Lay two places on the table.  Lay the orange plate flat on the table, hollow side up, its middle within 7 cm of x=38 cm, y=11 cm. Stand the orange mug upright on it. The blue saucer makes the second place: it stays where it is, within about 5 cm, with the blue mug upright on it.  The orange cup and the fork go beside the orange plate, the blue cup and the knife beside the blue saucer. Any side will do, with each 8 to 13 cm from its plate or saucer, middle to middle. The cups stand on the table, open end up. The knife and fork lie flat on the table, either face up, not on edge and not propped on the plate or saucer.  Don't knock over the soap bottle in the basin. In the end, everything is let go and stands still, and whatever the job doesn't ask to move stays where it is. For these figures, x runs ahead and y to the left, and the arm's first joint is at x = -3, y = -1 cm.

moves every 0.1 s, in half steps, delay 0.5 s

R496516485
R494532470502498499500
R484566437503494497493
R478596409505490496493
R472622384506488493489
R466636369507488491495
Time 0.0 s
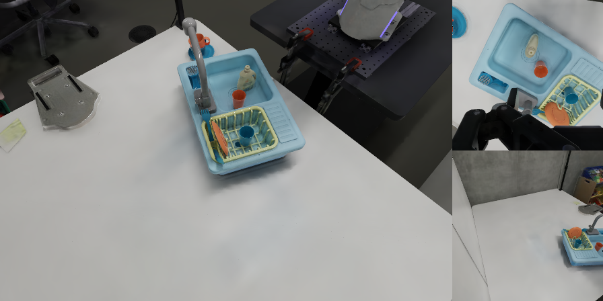C563 R528578387490599491576502435088e628470450

R456644362509488490490
R450648358511486489494
R448648359511486491491
R448648359509484492495
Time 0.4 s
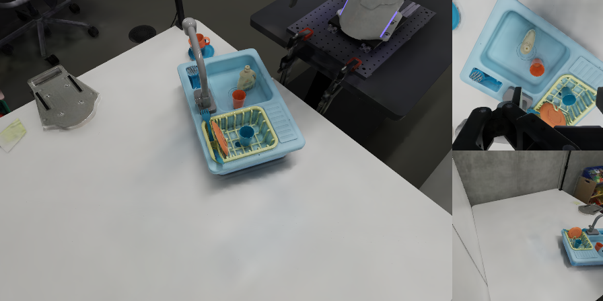C563 R527590376491599492580502440077e615468439

R451634371508486492495
R456618386504486494500
R461592408503490497500
R465570424501492497500
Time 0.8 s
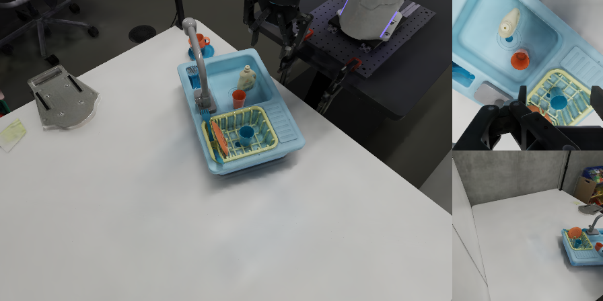C563 R523608360495600496584501445069e597469421

R472548440499494498500
R479534450
R483524461
R488518468
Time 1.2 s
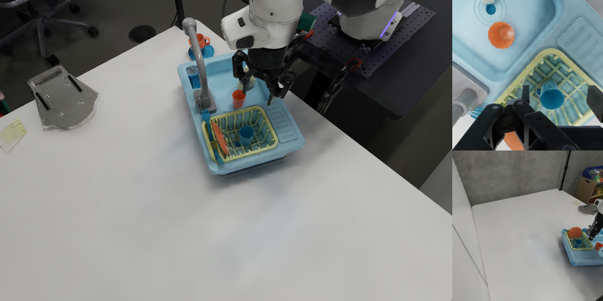C563 R519626345499600500587501451064e581477401

R490512472
R492510475497496499500
R493506479
R495504483
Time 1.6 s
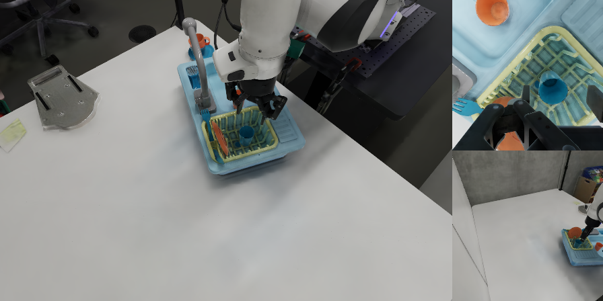C563 R516633339500600501588500452064e576483394

R496502485
R496500486
R497500488
R499500492
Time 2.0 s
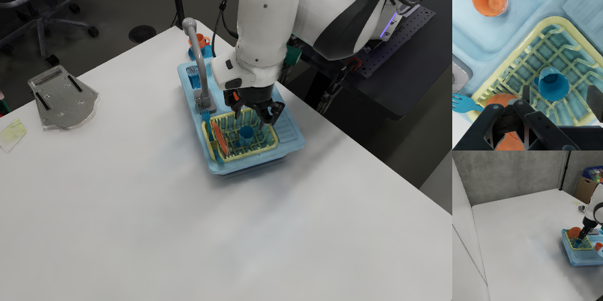C563 R515635337500600501588500453064e574485392

hold
hold
hold
hold
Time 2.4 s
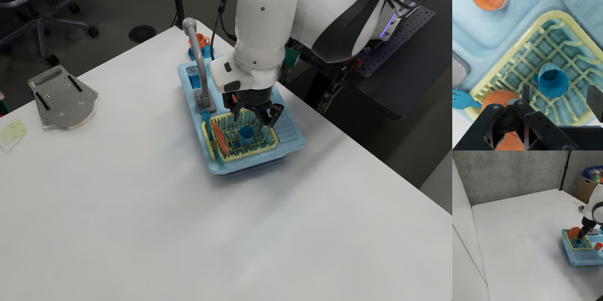C563 R515635335500600500589500454064e574486391

hold
hold
hold
hold
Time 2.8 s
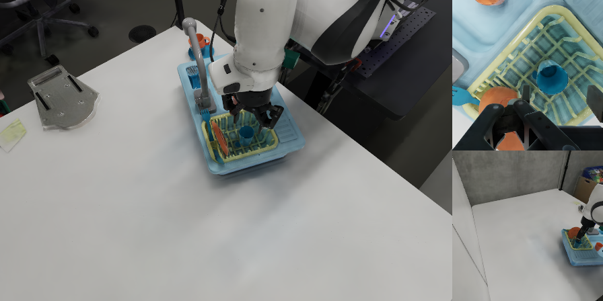C563 R515635335501600500589499454064e573487390

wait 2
R501518502
R499538503
R499554503
R496564500
R492560497
R491550493
R490538491
R492526491
R492518491
R494514492
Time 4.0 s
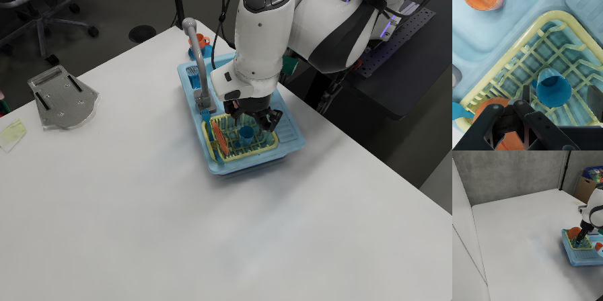C563 R516642336501600501589499454064e571490388

R494510492
R495508493
R495506493
R495504493
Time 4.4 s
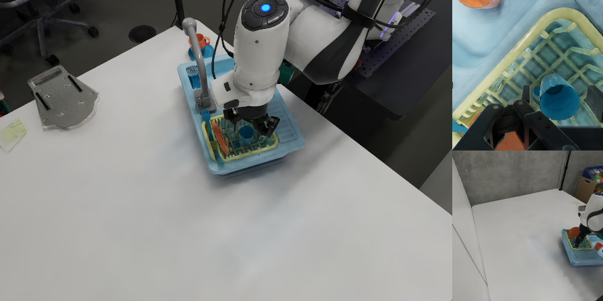C563 R515647336501600501589500454064e569493385

R495504493
R497504493
R498504494498502501460
R498502496498502501460
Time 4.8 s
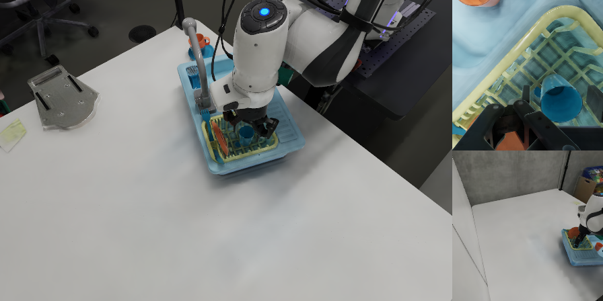C563 R515648336501600501589500454064e569494385

R497500499500502500460
R499500498500500500468
R500500500500500500477
R500500500500500500480
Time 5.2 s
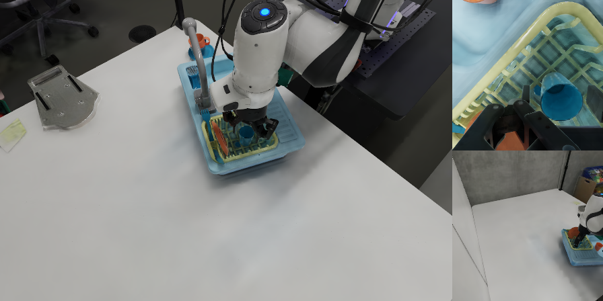C563 R515648335500600500589500454062e569494385

R501500502500500500480
R501500502500500500480
hold
hold
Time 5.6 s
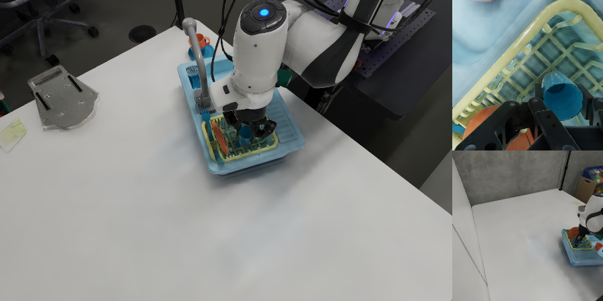C563 R515648335500600500589500454040e568494385

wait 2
R508484508504500498490
R514468513507500495490
R515444515507498495490
R516422517507498495490
R513414516507498497490
R515416520507498497490
R513428520506498499490
R511442521
R509454520504498500490
R507460517504500500490
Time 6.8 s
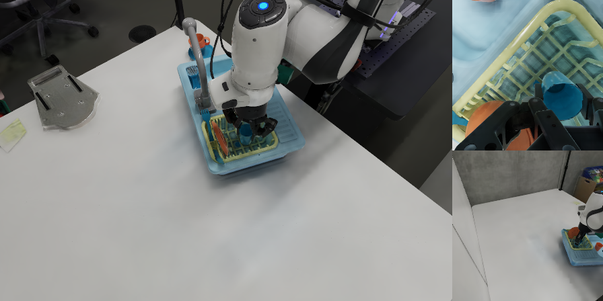C563 R515643334502600500589499454040e570491387

R504466515503500501490
R504468515
R505474517
R508478518
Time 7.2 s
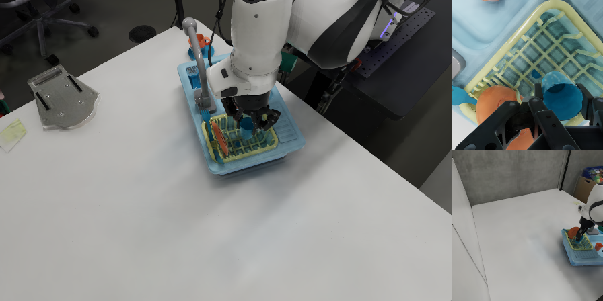C563 R514635333501600499589498454040e573487390

R509482520
R509484522
R509484522
R509484522
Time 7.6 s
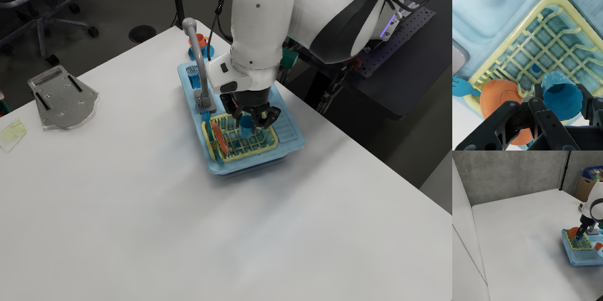C563 R514632332500600498589499454040e574486391

R508484518
R507486512
R505492507
R504498500
hold
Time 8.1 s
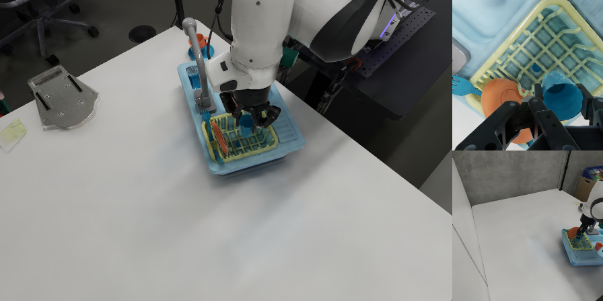C563 R514632333501600498588498453040e574485392

R499504498
R497504499
R496504500
R497504499
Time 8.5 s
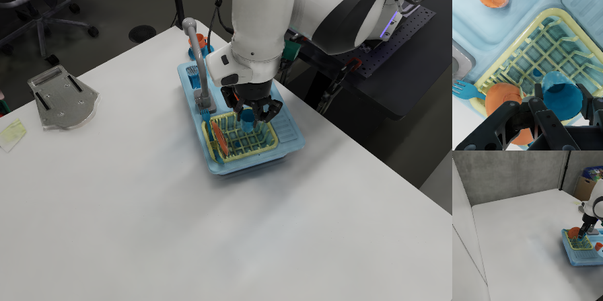C563 R515630335501600500589499454040e575484393

R497504497
R498504496
R498504496
R498504496
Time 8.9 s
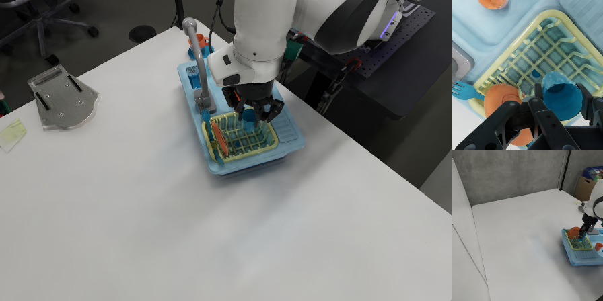C563 R515630335501600500589499454040e576483393

R506488508499498503490
R513472520499496503490
R525440553498490501490
R535410581498484501490
R533398623498476501490
R529394653497470499490
R509420679497464499490
R493444688497462499490
R477478684497462499490
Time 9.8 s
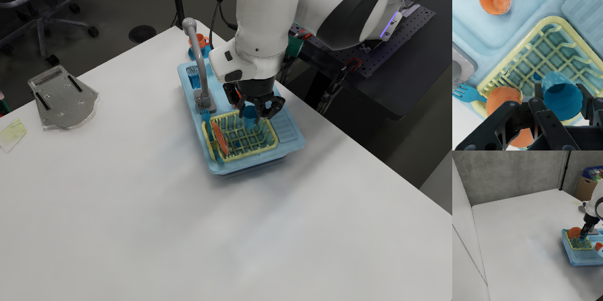C563 R516626339500600501590500456040e579480398

R464504674497462499490
R448524662496462502490
R434536650494462502490
R418548639495462504490
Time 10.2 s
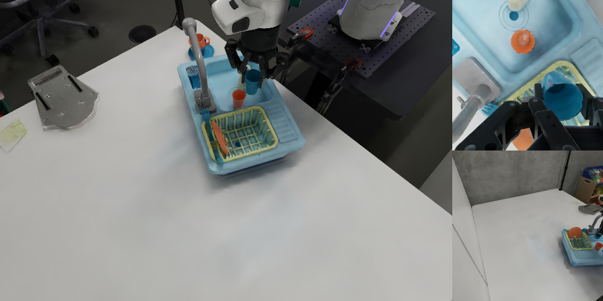C563 R515615366500600501596500471040e586472412

R406558632495462504490
R387570618495464504490
R371578605497466503490
R350590575497468503490
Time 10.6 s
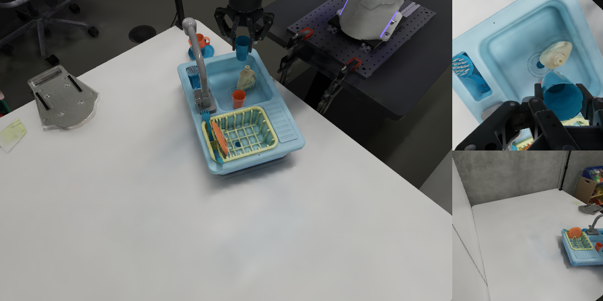C563 R508617392502600502599498488040e584471419

R336600549497470503490
R332612515495474504490
R335622497494476502490
R366624486494482502490
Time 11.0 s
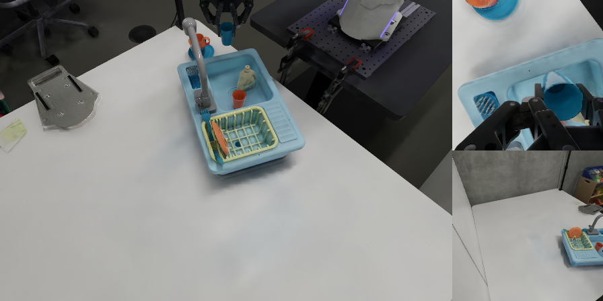C563 R495625412502600502600498504040e573477420

R395622484494486501490
R431604486494492501490
R451586486493494503490
R465564489491496504490
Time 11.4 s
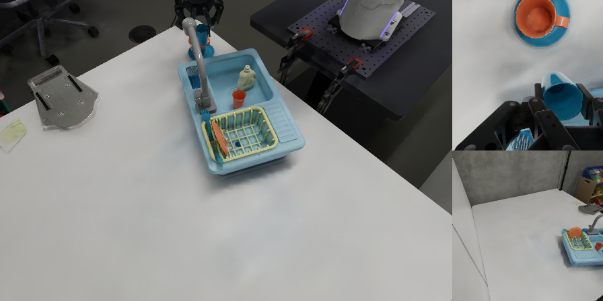C563 R475638418501600503599499516040e556489418

R471548488492498506490
R474534490492498506490
R476528491492498506490
R480522489492498506490
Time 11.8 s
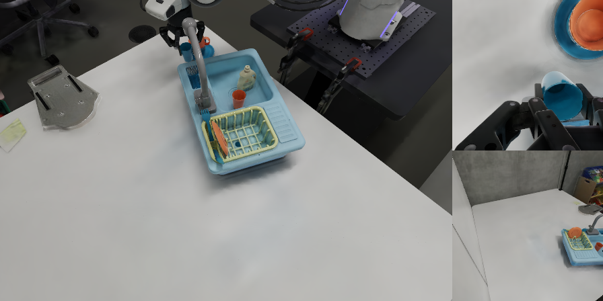C563 R467652418503600504598497520040e545501416

R481520491492498506490
R483514490492500506490
R483512490492500506490
R483508490492500506490
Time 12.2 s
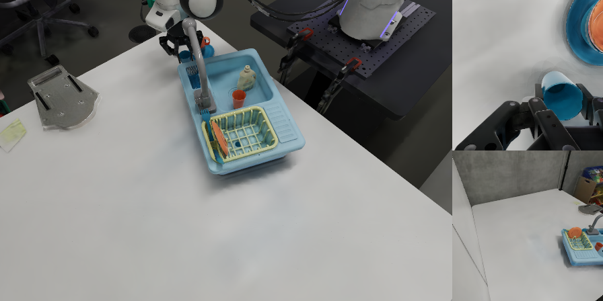C563 R466657417503600504598497521040e542506416

R483508490492500506490
R483508492492500506490
R485508491492500506490
R489506494493498503522
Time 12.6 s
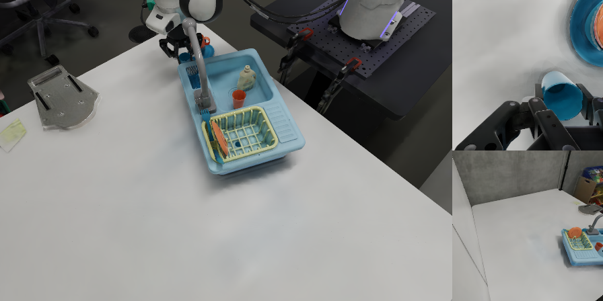C563 R465659417503600504598497521040e541507416

R492506497494498502522
R495502498496498502522
R497500497498500501514
R499500498500500500505
hold
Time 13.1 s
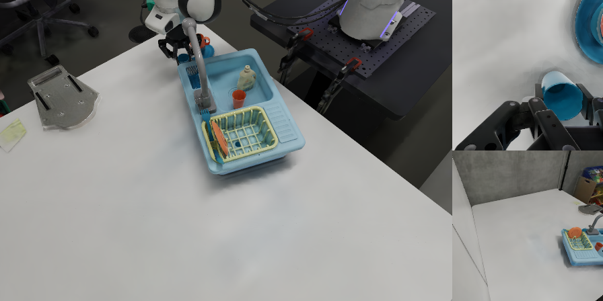C563 R464659416501600501598499521044e540508417

hold
hold
hold
hold
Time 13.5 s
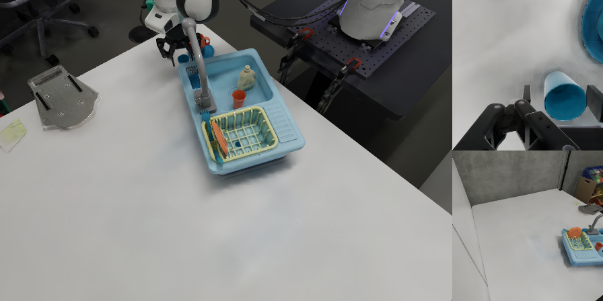C563 R463660416500600500598500521062e540508418

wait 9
R501476502
R501454502
R503408501
R508366503
R545342509503508497500
R585334516505516496500
R629340523509524496504
R661346525509530496500
R681356512511536495507
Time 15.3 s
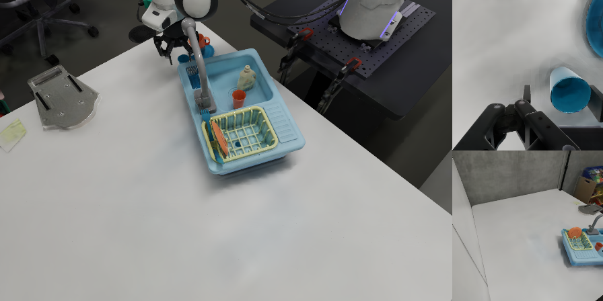C563 R460653415499600499598502522062e543504417

R692362496511540495500
R691384459512548497506
R686404427513554499500
R673432395513556501506
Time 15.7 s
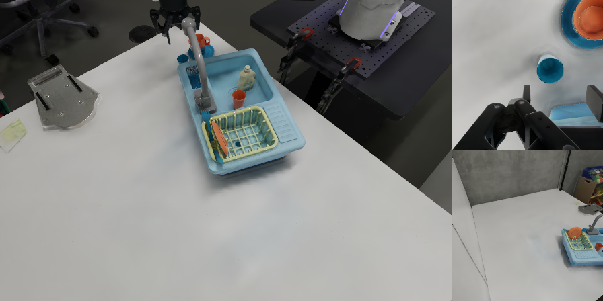C563 R471630417498600503599502510067e559487418

R657454378514558503500
R636476370516558502507
R619490366519558503500
R600502362519560503506
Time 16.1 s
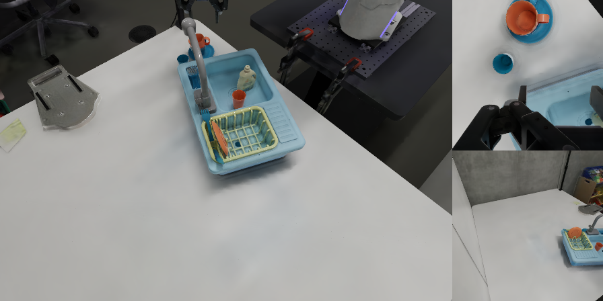C563 R494614409501600509599500486073e579474420

R583510360520560502500
R561516354520560502505
R541524343522562499500
R505534339522564499500
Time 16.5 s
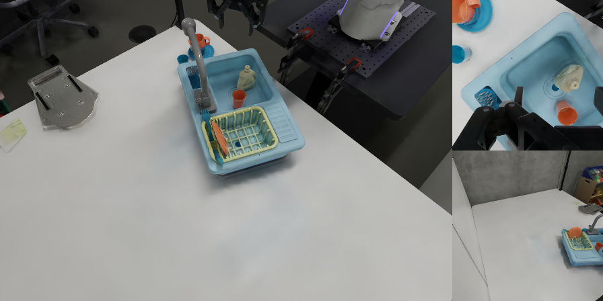C563 R512611388504599514592502462080e589470420

R475542335522564499500
R425548351522558499500
R387552368521552498500
R357554389518546497500
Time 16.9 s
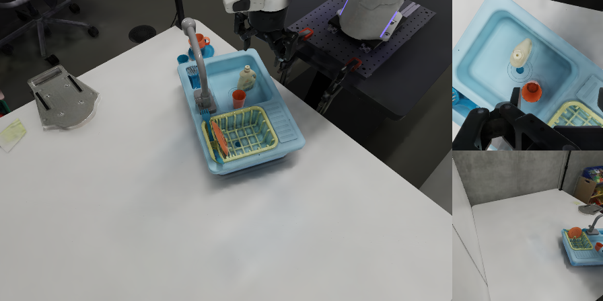C563 R526613361507598520575508434085e587473409

R339554404516542497500
R354556428514534498500
R374558445513528499500
R420562471510520498500
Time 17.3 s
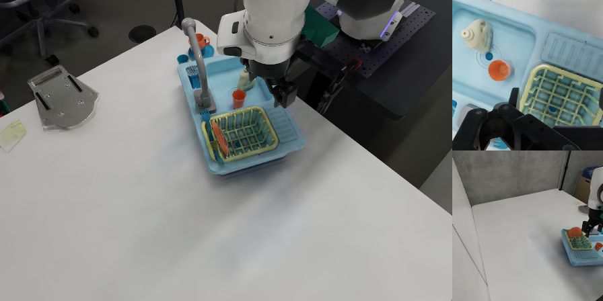C563 R520617341512596524556513418085e579482395

R455562491510514498500
R479550507507510497500
R489536515506508498500
R492522517504508498500
